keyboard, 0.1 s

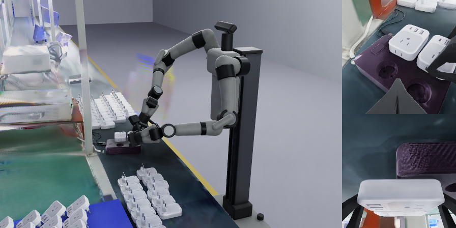R -192 758 1759, -49 87 -5, 9 -1 -100, 86. L -205 735 1650, -61 41 68, 75 0 66, 0. Camera 819, 0 34 94, 100 0 0

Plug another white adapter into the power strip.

R> r1 z4
